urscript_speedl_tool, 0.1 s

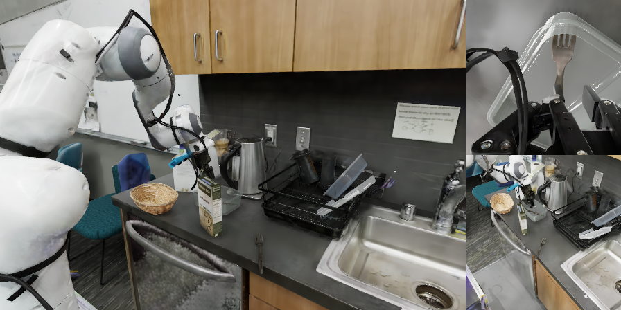R -86 433 962, 31 94 -13, 13 9 99, 28. Camera 491, 0 28 96, 100 1 0

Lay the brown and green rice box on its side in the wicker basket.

speedl(in_tool([0.084, -0.179, -0.110, 0.56, -0.35, 0.69]), a=5)
rq_move(100)
